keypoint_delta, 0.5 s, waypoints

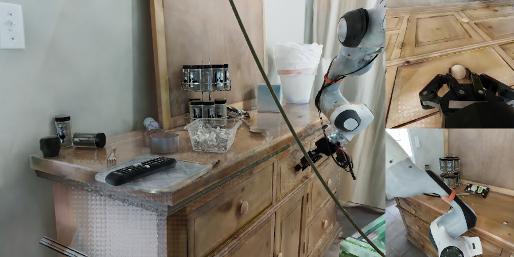R 436 444 1454, -65 73 21, -55 -26 -80, 46. Camera 547, 0 19 98, 100 0 0

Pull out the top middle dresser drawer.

R607488425506513448550535512
